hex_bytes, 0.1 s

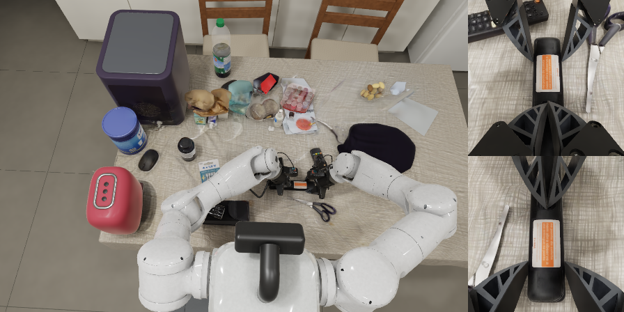R 305 1218 387, -42 91 2, 5 0 100, 41. L 220 1204 392, 49 87 -2, -5 0 -100, 9. Camera 1234, 0 92 39, 100 0 0

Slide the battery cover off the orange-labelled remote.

800800800800800800B417CD8027EA800800800E59
